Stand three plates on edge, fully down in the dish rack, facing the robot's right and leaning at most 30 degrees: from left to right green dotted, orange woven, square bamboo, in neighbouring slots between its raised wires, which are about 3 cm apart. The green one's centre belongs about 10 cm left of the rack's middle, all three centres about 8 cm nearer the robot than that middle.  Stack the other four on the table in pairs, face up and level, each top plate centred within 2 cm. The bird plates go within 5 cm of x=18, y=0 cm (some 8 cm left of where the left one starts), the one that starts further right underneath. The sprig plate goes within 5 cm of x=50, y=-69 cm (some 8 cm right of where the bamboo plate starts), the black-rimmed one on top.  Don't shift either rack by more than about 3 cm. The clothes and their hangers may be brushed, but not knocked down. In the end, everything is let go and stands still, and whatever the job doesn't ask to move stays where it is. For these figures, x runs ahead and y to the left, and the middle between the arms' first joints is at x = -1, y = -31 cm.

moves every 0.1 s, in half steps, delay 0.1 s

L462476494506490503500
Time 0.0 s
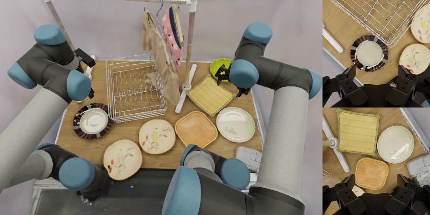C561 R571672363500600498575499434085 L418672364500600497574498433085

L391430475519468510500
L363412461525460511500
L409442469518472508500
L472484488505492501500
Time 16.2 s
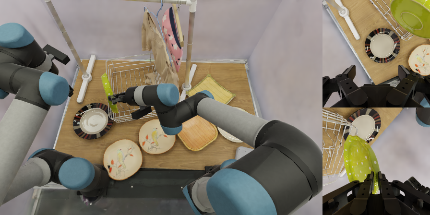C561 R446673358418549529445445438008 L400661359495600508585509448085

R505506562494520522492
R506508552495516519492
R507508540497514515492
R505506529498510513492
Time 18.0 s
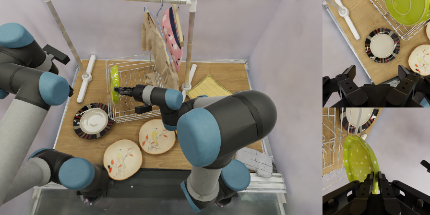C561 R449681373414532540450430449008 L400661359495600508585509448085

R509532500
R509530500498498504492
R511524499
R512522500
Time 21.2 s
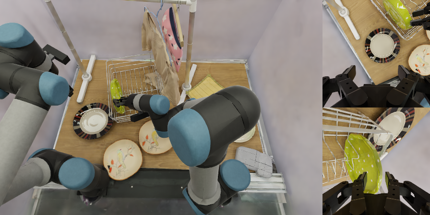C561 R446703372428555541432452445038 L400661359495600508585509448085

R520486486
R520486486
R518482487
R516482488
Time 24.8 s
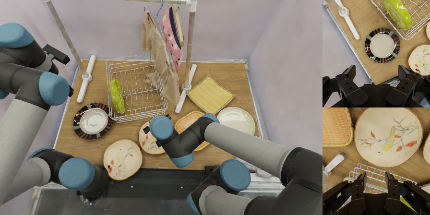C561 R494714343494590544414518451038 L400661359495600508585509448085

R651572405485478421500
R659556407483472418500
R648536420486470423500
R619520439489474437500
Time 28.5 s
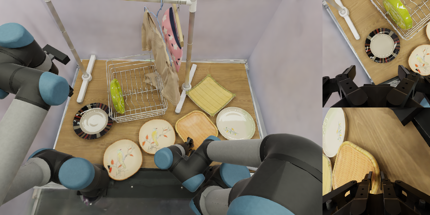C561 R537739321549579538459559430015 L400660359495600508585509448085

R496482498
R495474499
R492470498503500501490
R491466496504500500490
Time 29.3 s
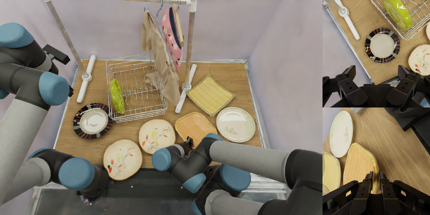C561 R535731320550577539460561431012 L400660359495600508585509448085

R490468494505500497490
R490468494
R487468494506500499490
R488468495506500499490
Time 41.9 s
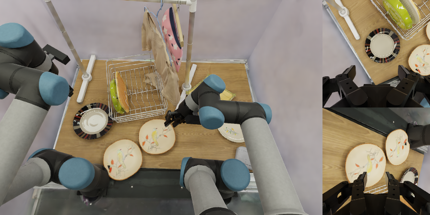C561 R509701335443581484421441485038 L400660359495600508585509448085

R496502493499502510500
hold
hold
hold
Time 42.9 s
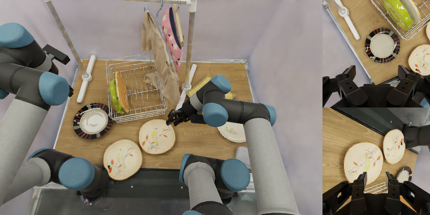C561 R511700340443580483423440479038 L400660359495600508585509448085

R578478628520456486500
R590486649521450484500
R601498666521444484500
R610512681518440483500
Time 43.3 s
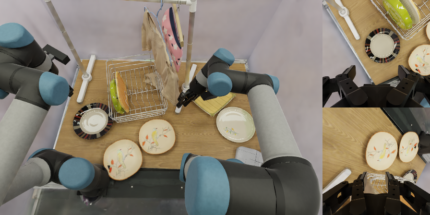C561 R525696363455587479428451451038 L400660359495600508585509448085

R616528687516438484500
R620546690513436486500
R621562684511436487500
R618576675507438489500
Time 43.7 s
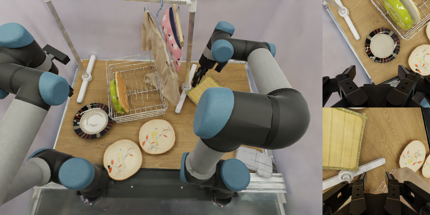C561 R546702397473592473450463422038 L400660359495600508585509448085

R610584661505442488500
R600588643501446490500
R589584620500452491500
R572576595499462494500
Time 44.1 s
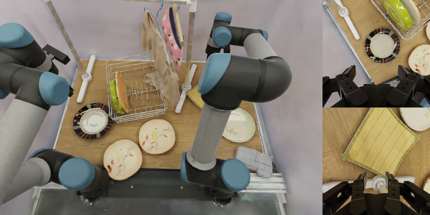C561 R565717425489594469479467408038 L400660359495600508585509448085

R556560570500472496500
R535538542501482497500
R518518520499492498500
R506506506
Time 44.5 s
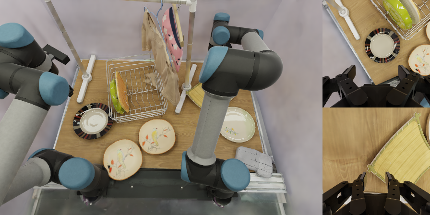C561 R574726437497595468494467406038 L400660359495600508585509448085

R504502502
hold
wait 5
R500512500
R502522499
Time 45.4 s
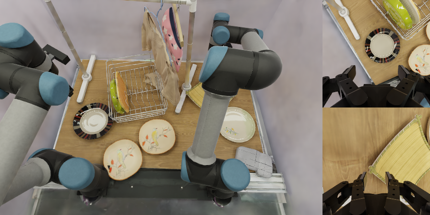C561 R574727437497594467494467406038 L400660359495600508585509448085

R501532497
R502532496
R500534496
R501532497
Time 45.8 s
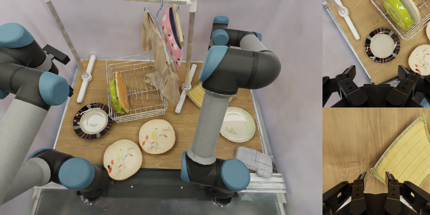C561 R575732437498594467494467406038 L400660359495600508585509448085

R500528496
R501524493
R500522491
R500522491
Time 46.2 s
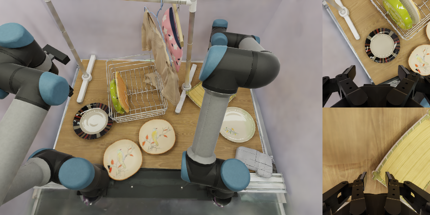C561 R575736436498594467494467406038 L400660359495600508585509448085

R499520494
R499518494
R500512496500500500493
R500506496500500500493
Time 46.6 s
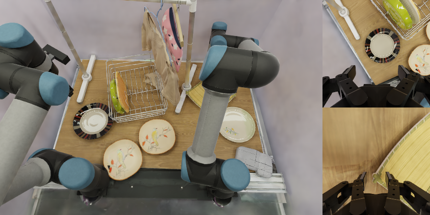C561 R575739436498594467494467406038 L400660359495600508585509448085

R500502496500500500492
R499500494
R501500495
R501498497
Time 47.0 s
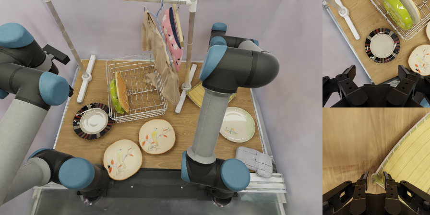C561 R574740435498594467494467406029 L400660359495600508585509448085

R502496499
R499496498
R499494498500500500471
R500494500500500500471
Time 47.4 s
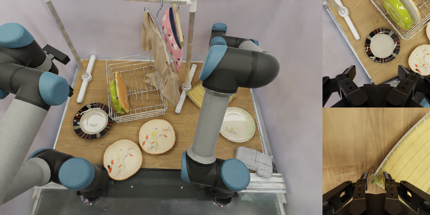C561 R575740435498594467494467406026 L400660359495600508585509448085

R500492500500500500474
R500492500502500499477
R500488500502500499477
R500484500500500500477
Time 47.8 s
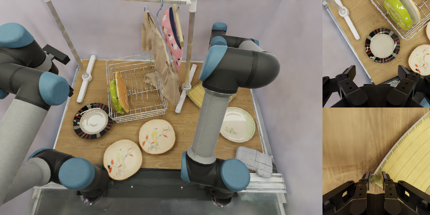C561 R575739435498594467494467406023 L400660359495600508585509448085

R500480500
R503478501
R503472501
R504466500
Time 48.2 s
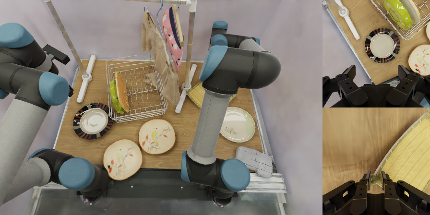C561 R575735434498594467494466406021 L400660359495600508585509448085

R504462500
R504468500
R504468500
R504466500
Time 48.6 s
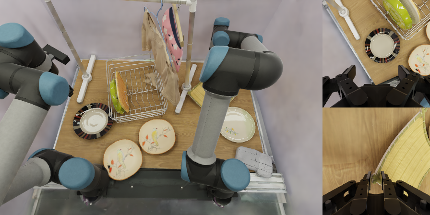C561 R575731434497594467494466406018 L400660359495600508585509448085

R506462499
R506464499
R508464498
R508462498
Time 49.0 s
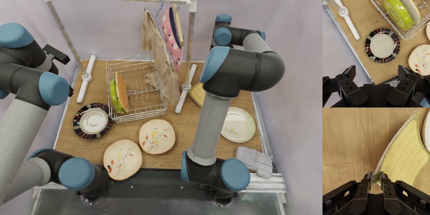C561 R576725433497594467494466406017 L400660359495600508585509448085

R507462496
R505464497
R507464496
R508462498
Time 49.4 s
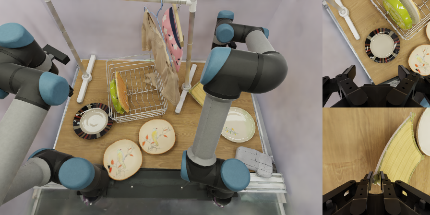C561 R577719432497594467494466406015 L400660359495600508585509448085

R510462497
R508464498
R507464496
R507462496
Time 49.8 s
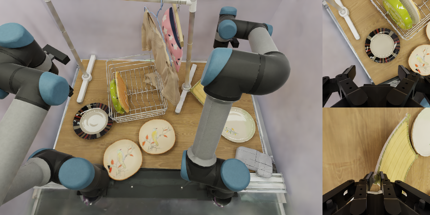C561 R578714431497594467494466406014 L400660359495600508585509448085

R509462495
R510464497
R509466495
R509464495
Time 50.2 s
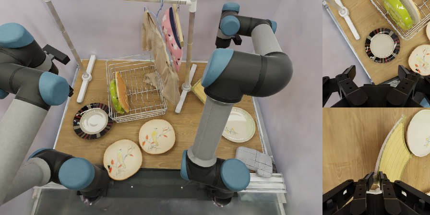C561 R579708430497594467494466406013 L400660359495600508585509448085

R510464494
R510462494
R509462495
R509464495
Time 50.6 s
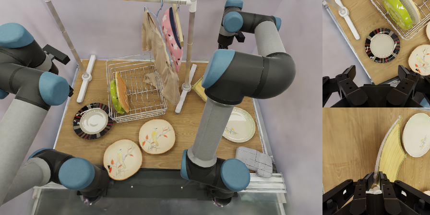C561 R581702428497594467494466406013 L400660359495600508585509448085

R509464495
R509464492
R509462492
R510464494
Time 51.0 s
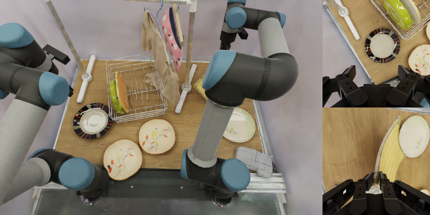C561 R582697427497594467494466406013 L400660359495600508585509448085

R510466494
R509466492
R509464492
R509462492
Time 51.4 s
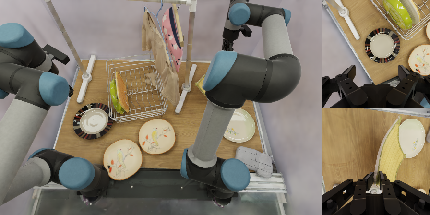C561 R584692426497594467494466406013 L400660359495600508585509448085

R510462494
R509464492
R509464492
R509468492
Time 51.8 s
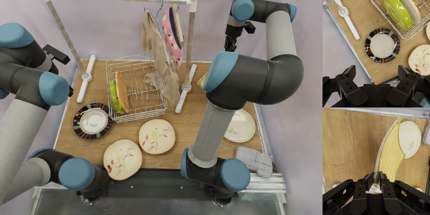C561 R585686424497594467494466406013 L400660359495600508585509448085

R507478496
R503488498
R500494500
R501494502
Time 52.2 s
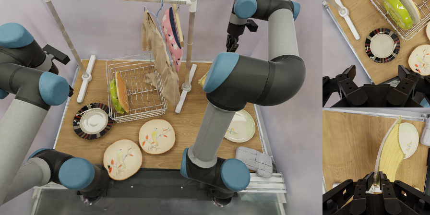C561 R586684423497594467494467406013 L400660359495600508585509448085

R501494502
R500494500
R500498500
hold
hold
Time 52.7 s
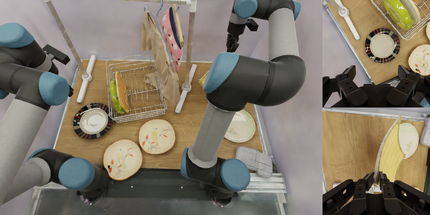C561 R586683423498594467494467406013 L400660359495600508585509448085

hold
R493496476495496503490
R473486416482484513490
R446472340466470526490
R426458282455460537490
R420448267452460541490
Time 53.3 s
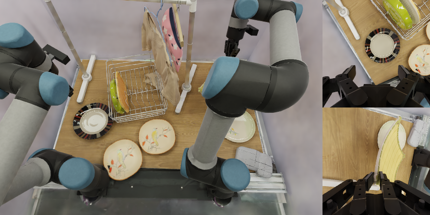C561 R580680405493588454509454411013 L400660359495600508585509448085

R430448292458466540490
R451464358471478530490
R477484435487490514490
R491498484496498505490
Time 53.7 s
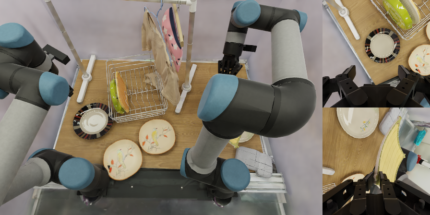C561 R569671372486573433536440428013 L400660359495600508585509448085

hold
hold
hold
hold
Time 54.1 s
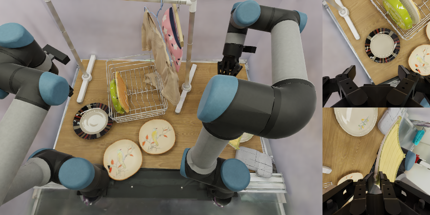C561 R569671371486572432537440429013 L400660359495600508585509448085

R487496498504498502490
R457478490515490510490
R413454476531478519490
R370430457546464529490
R340414437557454536490
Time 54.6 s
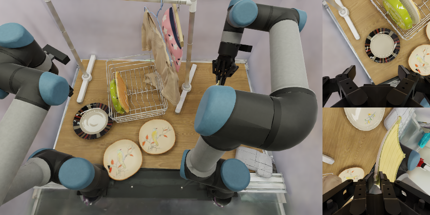C561 R559666368486579440547452426013 L400660359495600508585509448085

R323402412564442544490
R321400388570434546490
R327400366572428546490
R345406353570426546490
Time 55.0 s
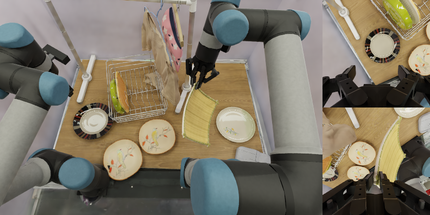C561 R524646349478594474583504444013 L400660359495600508585509448085

R368416349563430542490
R398430360555438536490
R427448385544450528490
R457468425529468518490
